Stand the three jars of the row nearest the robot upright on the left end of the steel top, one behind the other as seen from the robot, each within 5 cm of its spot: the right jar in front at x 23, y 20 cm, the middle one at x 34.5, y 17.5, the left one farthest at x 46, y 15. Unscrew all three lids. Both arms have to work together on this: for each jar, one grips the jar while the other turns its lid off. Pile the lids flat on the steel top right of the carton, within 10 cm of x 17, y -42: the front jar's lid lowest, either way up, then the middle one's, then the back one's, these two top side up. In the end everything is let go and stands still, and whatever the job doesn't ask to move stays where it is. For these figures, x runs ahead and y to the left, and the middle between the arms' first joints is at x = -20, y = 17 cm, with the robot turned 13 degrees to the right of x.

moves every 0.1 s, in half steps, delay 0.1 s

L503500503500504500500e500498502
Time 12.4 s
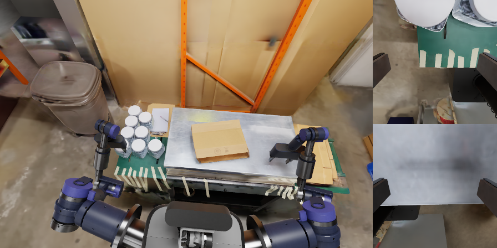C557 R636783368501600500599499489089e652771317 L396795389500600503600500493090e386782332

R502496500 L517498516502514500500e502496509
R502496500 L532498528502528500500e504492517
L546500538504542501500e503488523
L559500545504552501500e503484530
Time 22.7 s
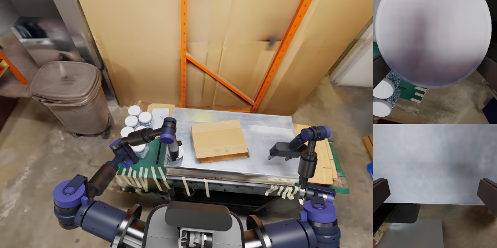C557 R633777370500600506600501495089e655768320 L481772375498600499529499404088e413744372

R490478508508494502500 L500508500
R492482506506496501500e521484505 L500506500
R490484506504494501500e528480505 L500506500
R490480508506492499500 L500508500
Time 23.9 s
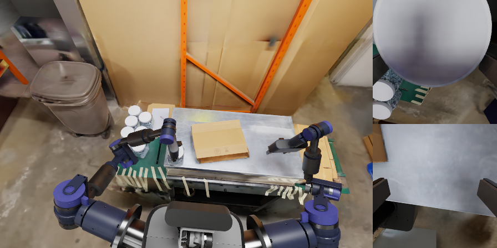C557 R627766375496598518600502507089e661761325 L481773376499600499529500404093e412745371

R487482509508494502500e528478503 L488494497
R492486506504494499500 L490496498e499510494
R490486508504494501500 L490490498502502492500e489514493
R485482511508494502500 L488484497504506484500
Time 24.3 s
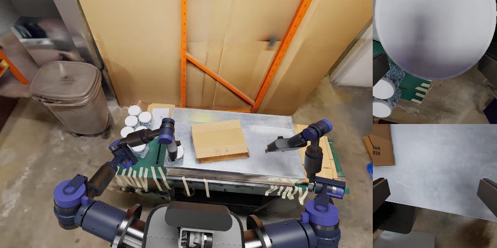C557 R625763376495598521599503511089e664758326 L480772375501600500528500404092e410746371

R490488506506496501500e518484502 L492490500502504490500
R490488508504496501500e522480503 L492490500502504490500
R487484511506494499500 L488484497505506487500
R490488508504496499500 L490490500504504491500
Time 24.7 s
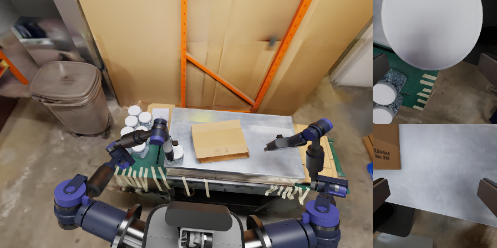C557 R622760378493596526599503515089e666755328 L477769375510599503524500403092e405748370

R490488508504496501500 L489498501502506484500
R485484511506494501500e510484509 L487500501504510474500
R490488508e516484504 L490502500502506484500e466532477
R490488508504496501500 L489504501502506482500e464536471
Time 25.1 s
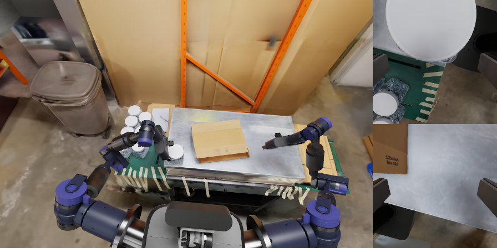C557 R619758380492595529598503519089e666753330 L475768375523597504520499402092e395753366

R483484510506496501500 L487502503505510472500
R490490508 L487504503502504482500
R487490509504496501500 L489504503502506482500
R483484512506494501500e506484510 L488502505504510474500
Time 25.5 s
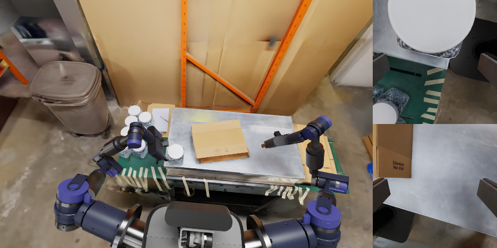C557 R617755382490594531598503521089e666752332 L474768375540592504512499401092e392763357

R487488509e511484507 L489504503502506482500
R490490508504496499500 L494504501501504480500e661596383
R485486511506494499500 L494504499503508472500e686578371
R487490509 L500510490497502479500e642532409
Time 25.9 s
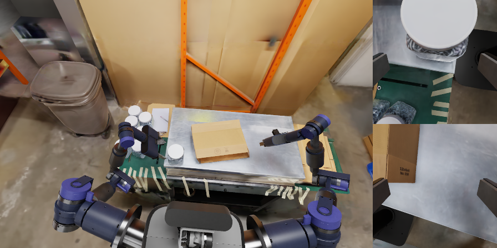C557 R614752384489593535597502525089e666750333 L471769377555584503505501400092e408777340

R487490509504496501500 L499510498497502479500e545516449
R483486512504496501500 L493512504500508473500e465526465
R487490509 L490512506500506482500
R485490509504496501500 L493514504500506482500
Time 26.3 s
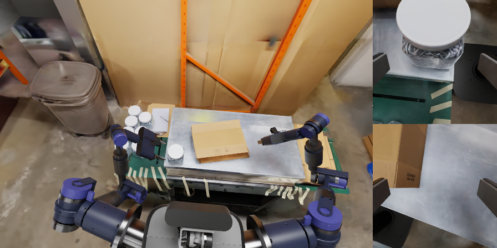C557 R611750386487592537596502528089e664749336 L469771377566575501502499400092e419783327

R480488514506494501500 L493518504500508473500
R485490511504496501500 L493516502498506481500e447520473
R487492509504496501500 L498514501498506481500e444518476
R485490511506496501500 L496518501501506480500
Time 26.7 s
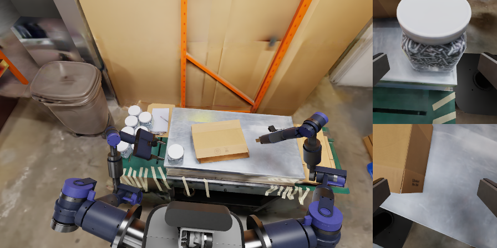C557 R607748388485591539595502531089e662748337 L469773378578563497496500400092e412786321

R485490509504496501500 L496516501500504482500
R487492509504496501500 L500512500499504485500
R487492509 L502512500499502487500e472508481
R487492509504496499500e481504510 L502512500499502489500e466508479
